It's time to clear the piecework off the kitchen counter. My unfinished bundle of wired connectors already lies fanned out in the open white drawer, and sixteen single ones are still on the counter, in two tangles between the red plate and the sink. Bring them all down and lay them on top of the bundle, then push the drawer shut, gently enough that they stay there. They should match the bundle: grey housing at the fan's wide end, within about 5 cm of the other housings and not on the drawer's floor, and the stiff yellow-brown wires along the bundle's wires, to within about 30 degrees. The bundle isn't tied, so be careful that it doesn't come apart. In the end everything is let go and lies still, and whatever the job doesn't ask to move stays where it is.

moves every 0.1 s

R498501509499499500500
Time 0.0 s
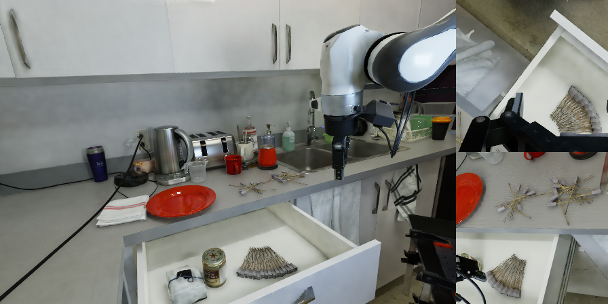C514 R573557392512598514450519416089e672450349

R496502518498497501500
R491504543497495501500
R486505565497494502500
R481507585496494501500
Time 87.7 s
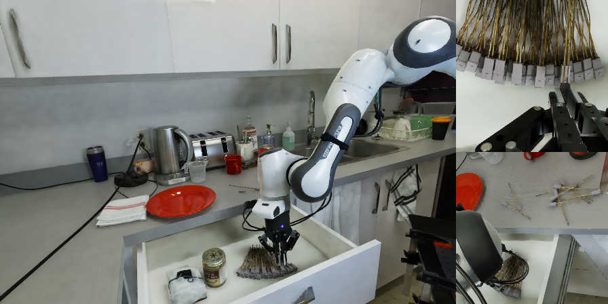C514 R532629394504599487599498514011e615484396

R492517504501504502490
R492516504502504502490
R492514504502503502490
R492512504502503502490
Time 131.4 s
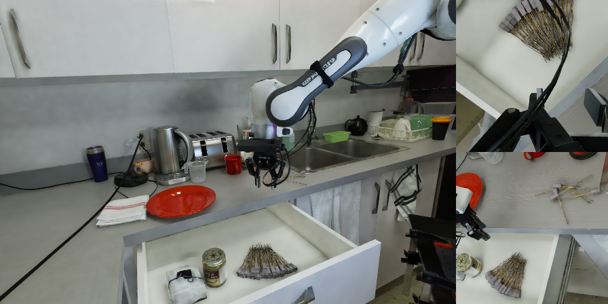C514 R529577429500600500412500547052e625465376

R534480585501534500521
R531489588501534500514
R529494590500533500521
R526497591501533499515
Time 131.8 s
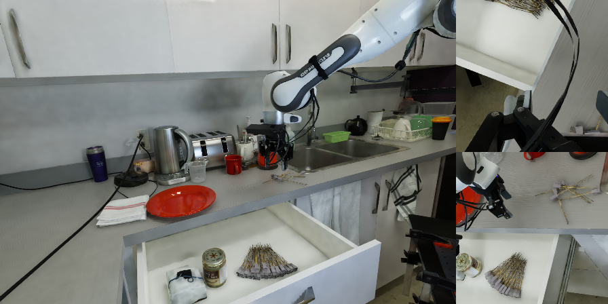C514 R542571454499600499432500573076e629464382

R523500591501532499516
R520501590501531499509
R515503580501529499507
R511504571501527498500
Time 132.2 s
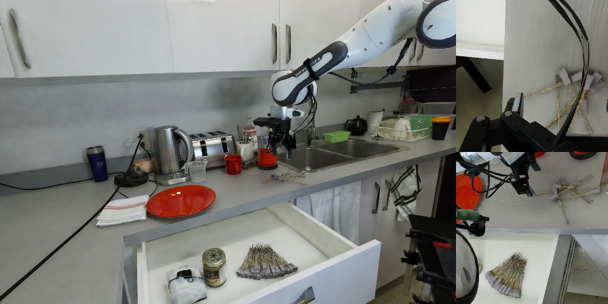C514 R552569477498600498456501590088e628469390

R504505555502522498500
R498505543502517498500
R493506529502511498500
R491505519502507498500
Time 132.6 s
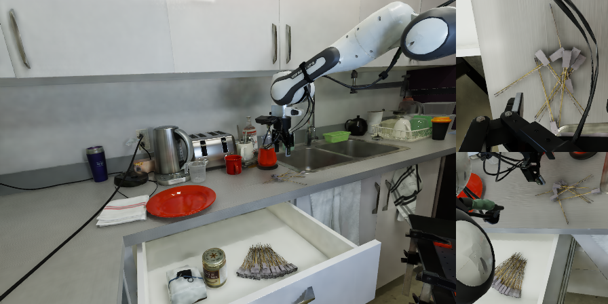C514 R555569487499600498469502595088e626473394

R491505514502505498500
R493505512502504498500
R493505512502503499500
R494505512502503499500
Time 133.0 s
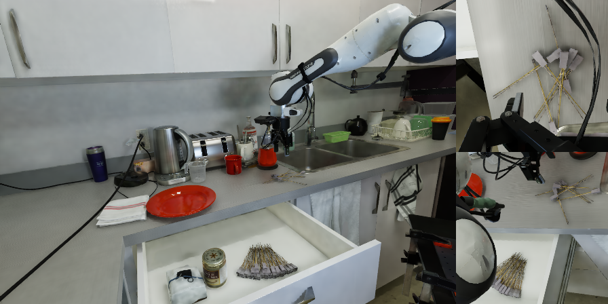C514 R554569488499600498471502596088e625474395

R495505511502503499500
R496504508
R497502505
R498499502
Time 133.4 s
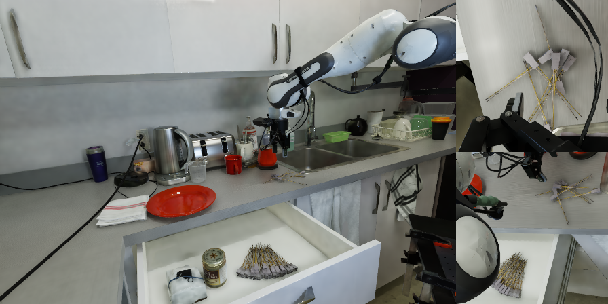C514 R553571490500600500473500596088e623477396

R499498500
R501497498
R501498498
R502499498
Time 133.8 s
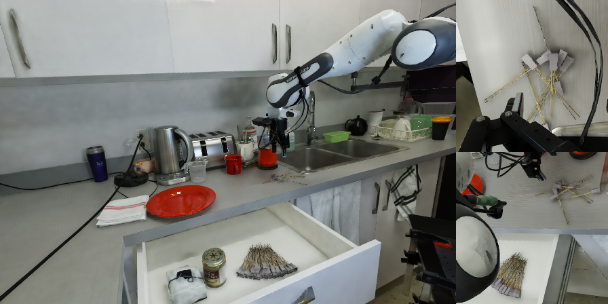C514 R552570491500600500473500596088e623477396

R502499498
R502499498
R501499498
R501499498
R501499498
R497504496500499500474
R492509495500499500474
R484524493500499500460
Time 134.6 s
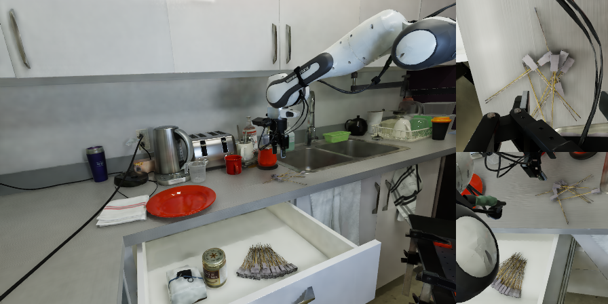C514 R552571490500600500473500596072e622477396

R477537493500500500460
R478546496501500500468
R481549501502500501477
R487540505502500501487
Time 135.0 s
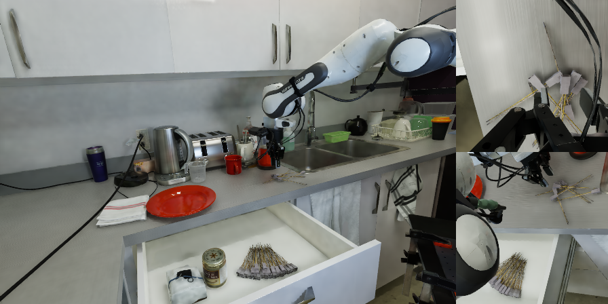C514 R547582486501600498472502596037e619481397

R491530507
R493517508
R493509507
R493504507
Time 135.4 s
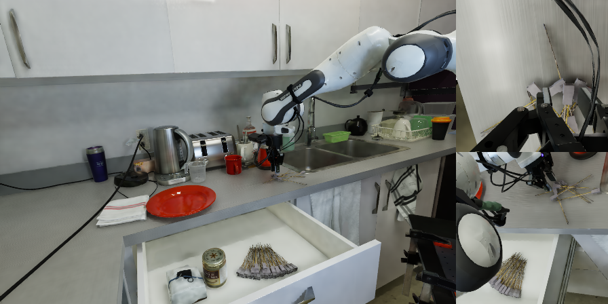C514 R547587486502600498473502596035e617483398

R493504507
R493504507
R493504507
R494504506
R496504505
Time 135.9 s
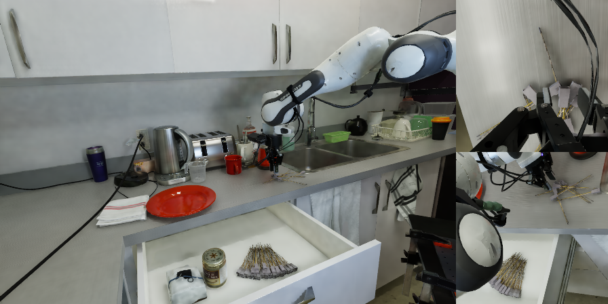C514 R546587487500600500473500596035e617484398

R498503504
R499502502
hold
hold
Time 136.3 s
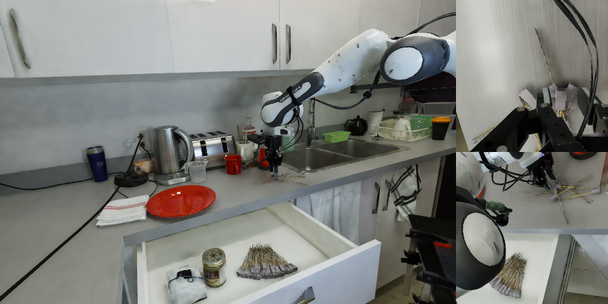C514 R545588488500600500473500596035e617484399

hold
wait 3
R502504499
R503509499
R502511499
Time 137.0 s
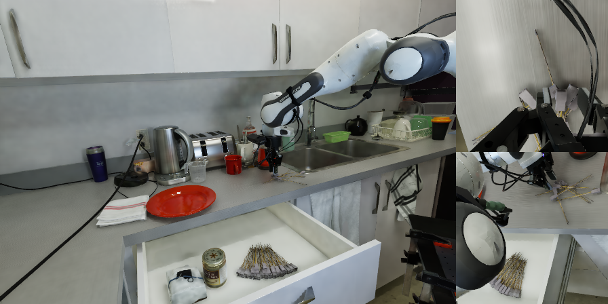C514 R545588488500600500473500596035e617485399

R502511499
R502508499
R501505498
R501502498
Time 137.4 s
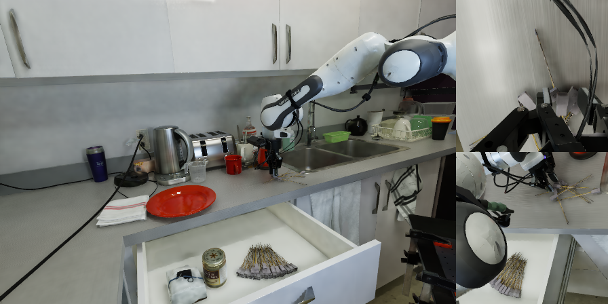C514 R545591488500600500473500596035e616486399

R501501498
R501501498500500500487
R501501498500500500487
R501501498500500500475
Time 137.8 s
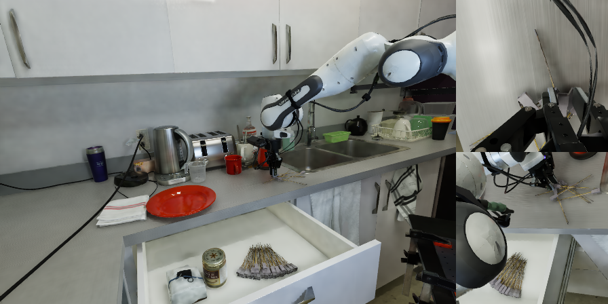C514 R545591488500600500473500596023e616486399

R501501498500500500484
R501500498500500500477
R501500498500500500485
R500497498499500504489
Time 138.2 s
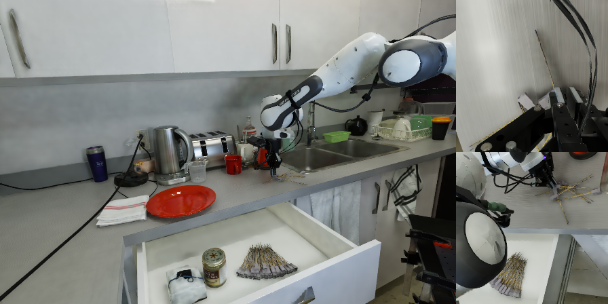C514 R545591488500600500473500596010e616486399

R499494498498500508489
R494490495497500507489
R490486492497499505490
R490476492498498503490
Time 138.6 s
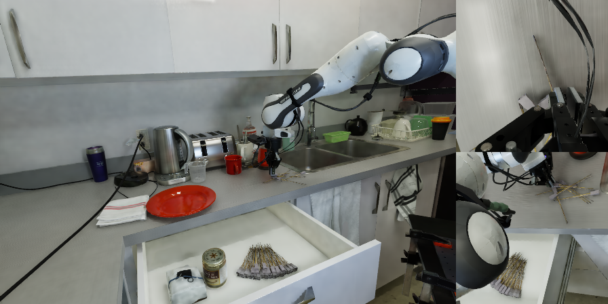C514 R543590488495600499475499597010e618485400

R491467493499498502490
R495466495
R499468495
R501477495
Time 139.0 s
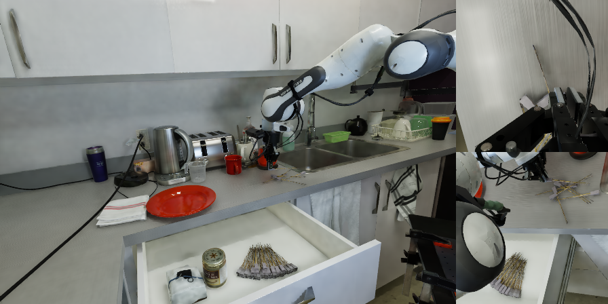C514 R541582488492600500474498597010e619482398

R502486495498499498490
R503491496498499498490
R503494496498499498490
R503494497
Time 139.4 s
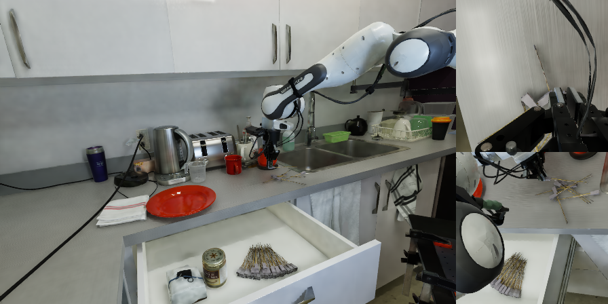C514 R541581487492600499474498596010e619481398

R502494497
R502494498
R501495500
R502497501
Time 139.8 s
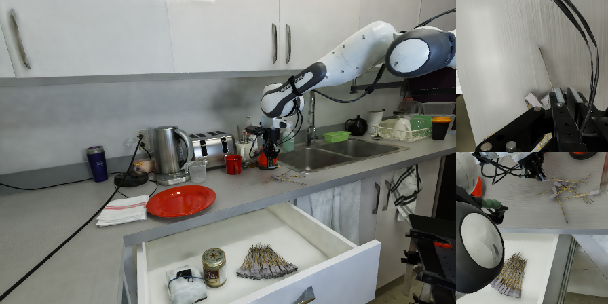C514 R541580486493600498473500596010e619481398

R502499501
R502500501
hold
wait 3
R499500491501490499490
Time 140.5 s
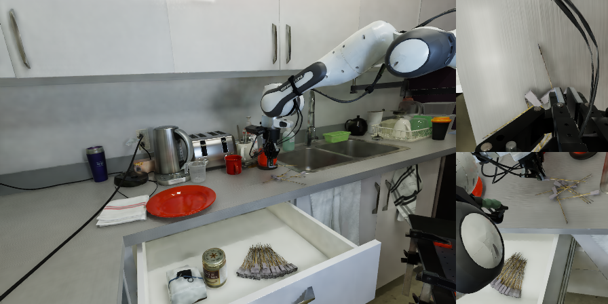C514 R541579486493600498472500596010e619481398

R498501482502481499490
R495501459502473499490
R493500438502468499490
R491499419502464500490
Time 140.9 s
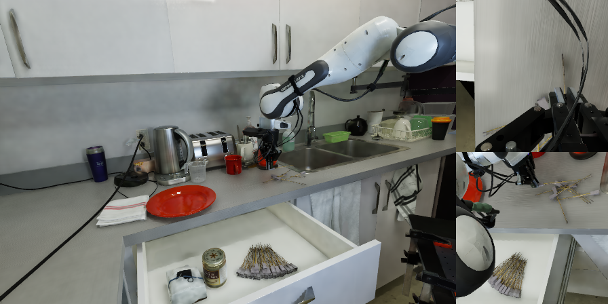C514 R539580476497600497449500586010e620478394

R491498407503461501490
R493498402503459501490
R495498400503458501490
R497499402502457501490
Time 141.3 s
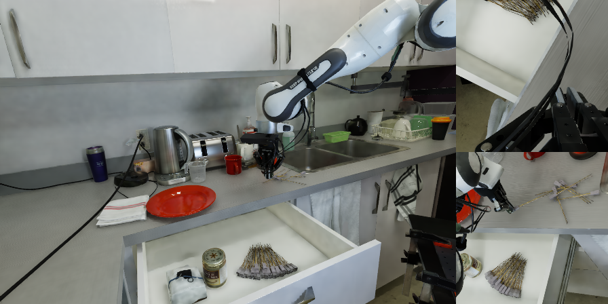C514 R533580448499600498418501558010e623469383

R497499404502458501490
R497499406502459501490
R496500407502460502490
R495506408502463502490
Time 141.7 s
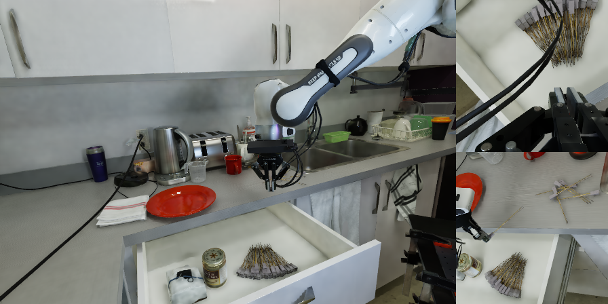C514 R530580419501600498402502519010e627463375

R495513410502465502490
R496534425502474502490
R497554439502483502490
R499575466501491502490
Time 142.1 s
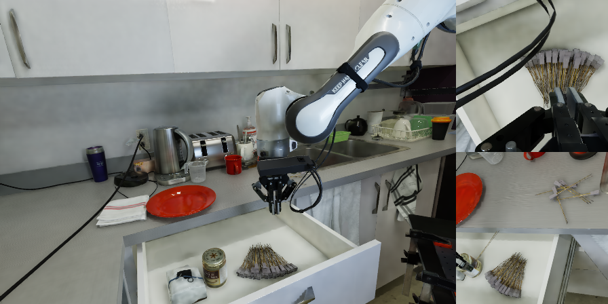C514 R529588395502600499400502494010e627463370

R498590486501495502490
R496593502
R493590509
R491577510
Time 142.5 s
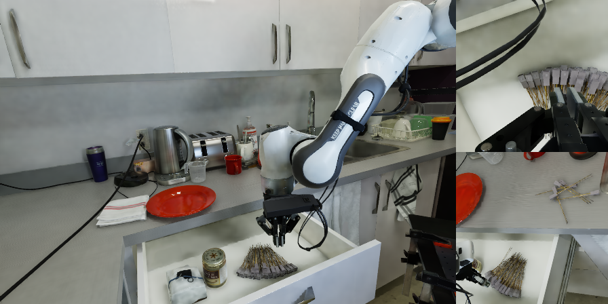C514 R531613393503600499400503491010e616471372

R488564510
R486546508
R486533506500500503490
R487522504500500503490
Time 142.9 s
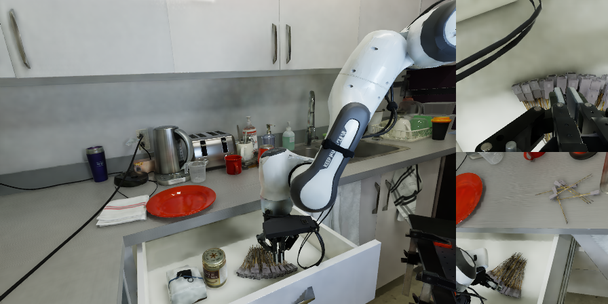C514 R530627395503600499400503491010e609479375

R489517503500500503490
R490513502500500503490
R491511502500499503490
R492509502
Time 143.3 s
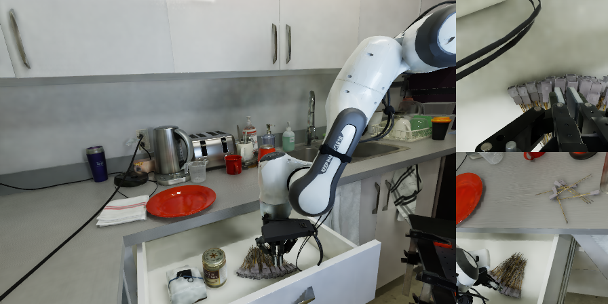C514 R529630395503600499400503491010e607481375

R492508502
R492507502
R493506502
R493506502
R493506502
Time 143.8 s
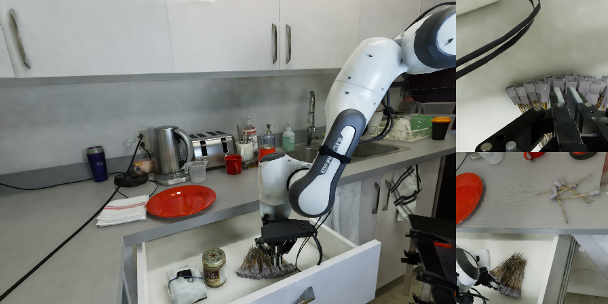C514 R529630395502600499400502491010e607482375

R494506501
R496504500
R497502498
R498500498
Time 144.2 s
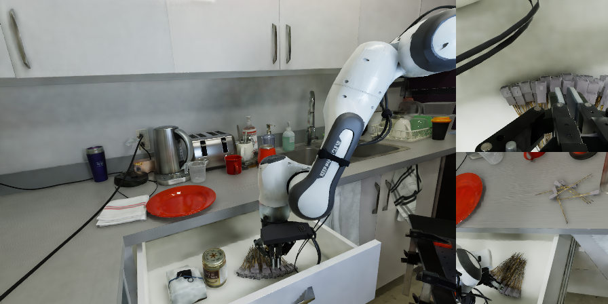C514 R528632396500600499400500491010e606483376

R499499498
hold
hold
hold
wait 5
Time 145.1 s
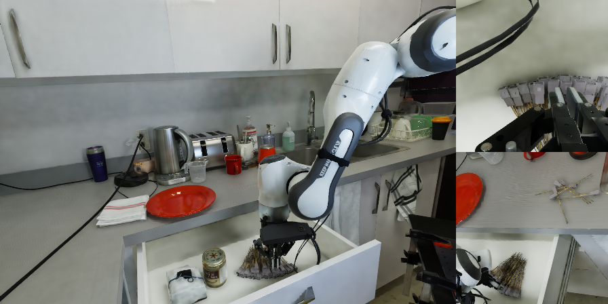C514 R527632396500600499400500490010e606483376

R501499500500501500514
R501498500500501500511
R501497500500501500511
R501495500
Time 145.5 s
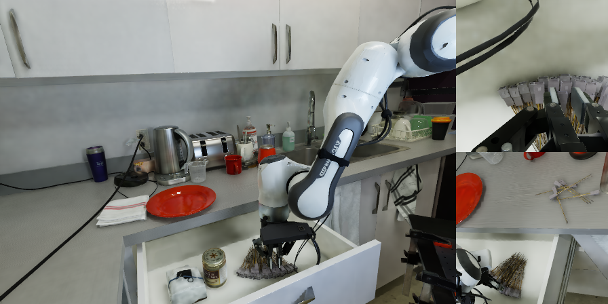C514 R527632396500600499400500490021e606483376

R501487500
R501478500
R502456499500502500500
R504437498500504499500
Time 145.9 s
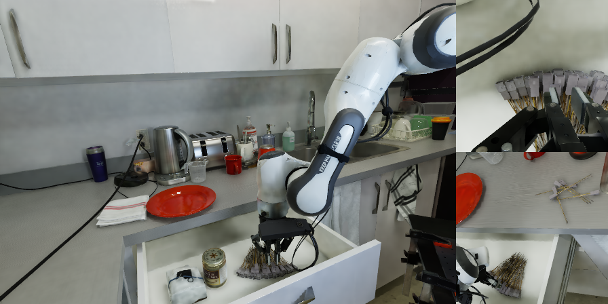C514 R525627396499600500400499491021e608480376

R508418500500507498506
R512406501499511498506
R518403509499513498513
R522405517499515498509
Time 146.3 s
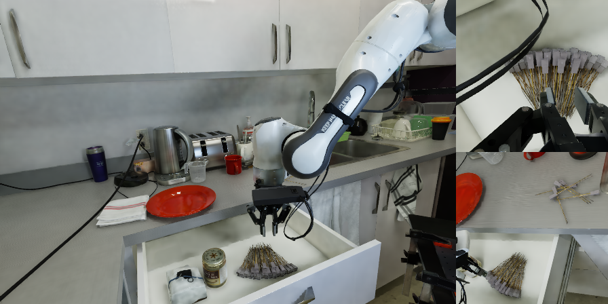C514 R524602400499600501400499498032e619469373

R528417532498516499516
R530427544498517499509
R533445557497518499517
R532458564497518499509
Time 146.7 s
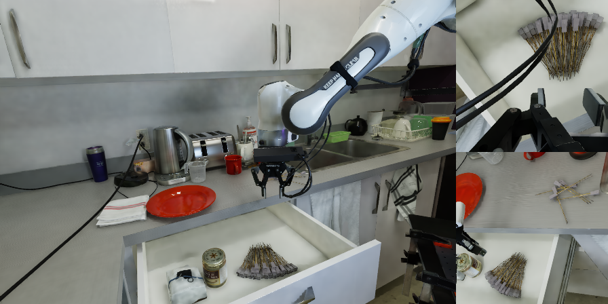C514 R532580416499600502401499514051e630461373

R529472570497518499517
R526481573497517499509
R523487574497517500517
R521491576496516500510
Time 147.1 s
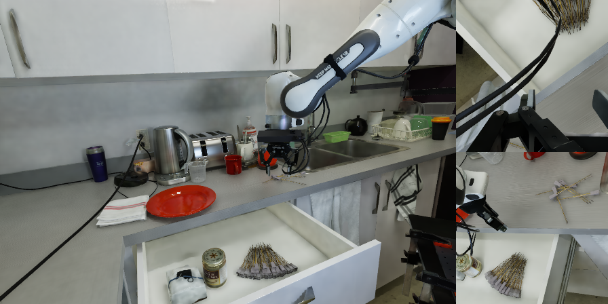C514 R542573441500600503405499531069e634461378

R518495577496515500518
R516497579496515500509
R513498576496514500514
R511498573496513500506
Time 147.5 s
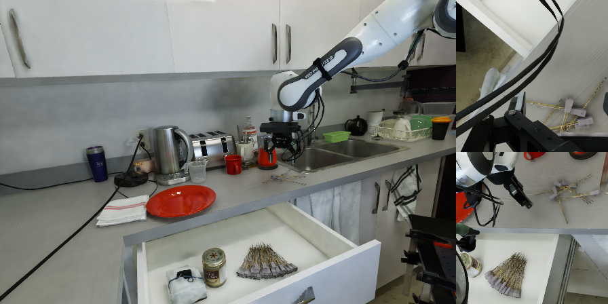C514 R550571465500600503411499546086e632464385

R506498562497512500505
R503498553497512501500
R498499537497509501500
R495499525497507501500
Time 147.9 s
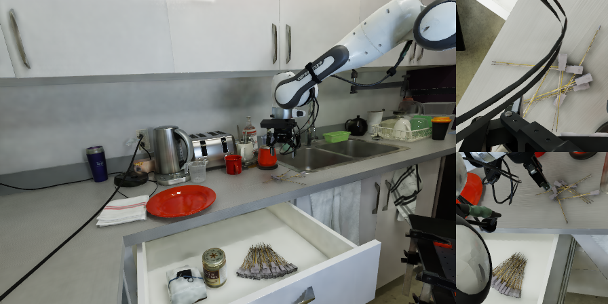C514 R555570482501600503417499555089e630469392

R492500513497504500500
R491500504497503500500
R490500500497502501500
R491500498497502501500
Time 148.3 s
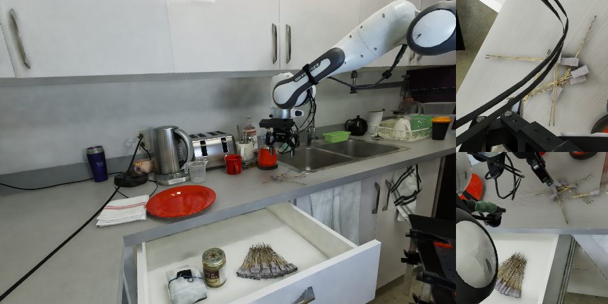C514 R555570485501600503417499556089e628471394

R492499497497502501500
R493499497497502501500
R494499498
R496500499
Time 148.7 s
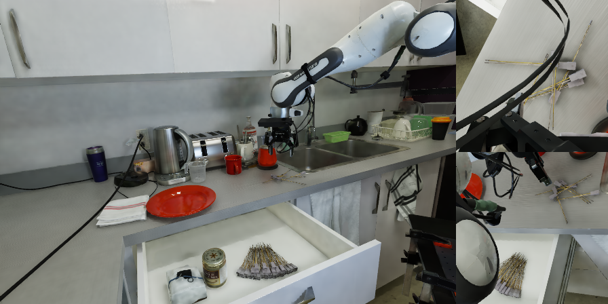C514 R553570484500600500418500558089e628472395

R498501499
hold
hold
hold
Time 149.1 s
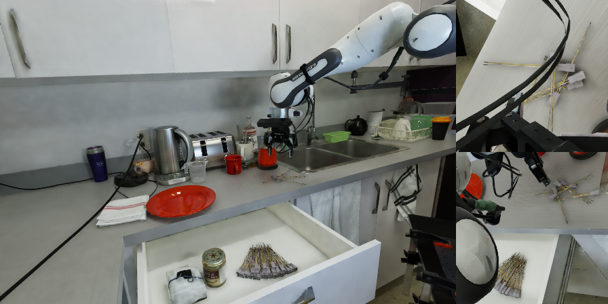C514 R553570484500600500418500558089e627472395

hold
hold
R498506496500500500473
R495512492500500500473
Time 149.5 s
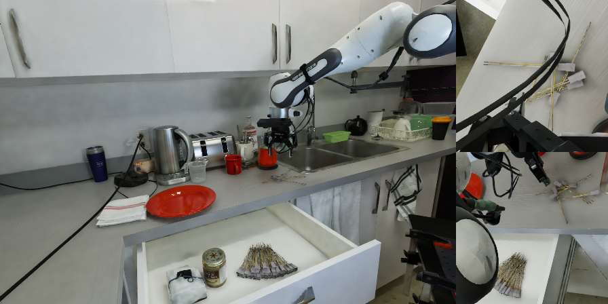C514 R552571484500600500418500558081e626473395

R490529486500500500460
R486544480500500500460
R487551483501500501468
R490552487501500501477
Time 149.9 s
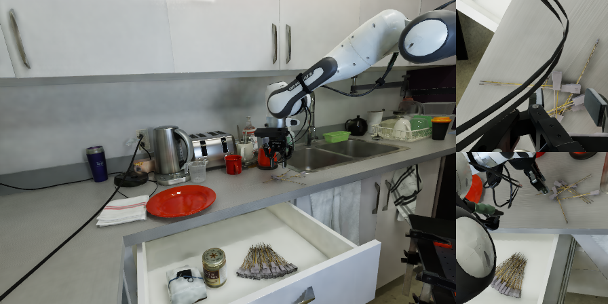C514 R549581479502600499419502558045e623475395

R495540493502501502486
R498528498502501502495
R499515499
R499506499
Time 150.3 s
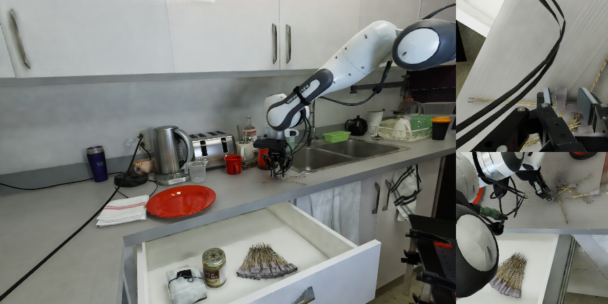C514 R548590479503600499419503559035e621478396

R499502498
R499501498
R499501498
R500501497
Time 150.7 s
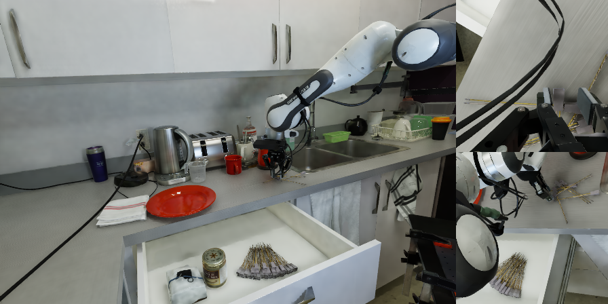C514 R548591479501600500419501559035e621478396

R501499496
R502498497
R502496498
R502496499
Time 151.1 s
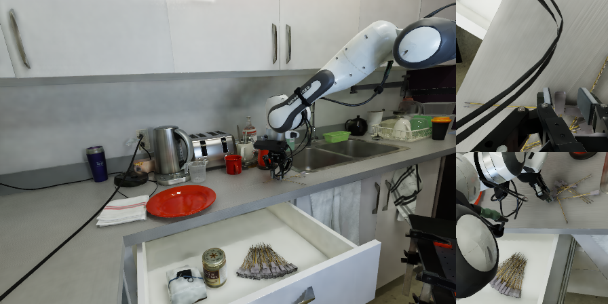C514 R548591478500600500419500559035e621478396

R502497499
hold
hold
hold
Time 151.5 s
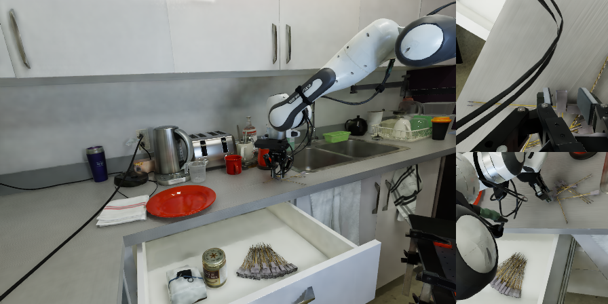C514 R548590478500600500419500559035e622477395

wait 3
R500506502
R500511502
R500513502
R499513503
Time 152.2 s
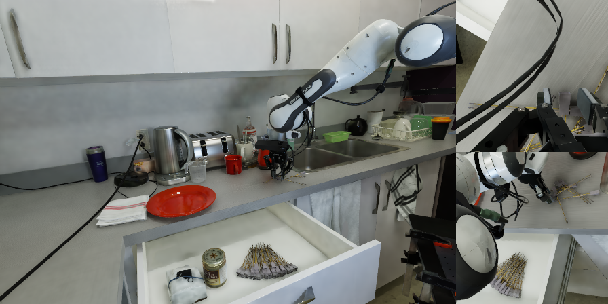C514 R549592477500600500419500559035e622477395

R498511503
R498508503
R498506503
R497505503
